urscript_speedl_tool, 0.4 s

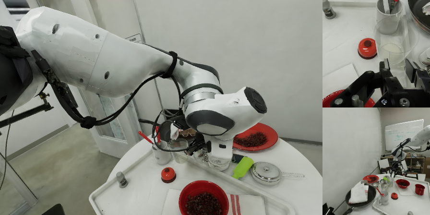R 15 409 504, -47 72 51, 73 -1 68, 27. Camera 578, -9 38 92, 97 24 0

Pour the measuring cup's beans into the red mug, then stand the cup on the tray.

speedl(in_tool([-0.061, 0.001, 0.061, -0.01, 0.00, 0.00]), a=5)
rq_move(255)
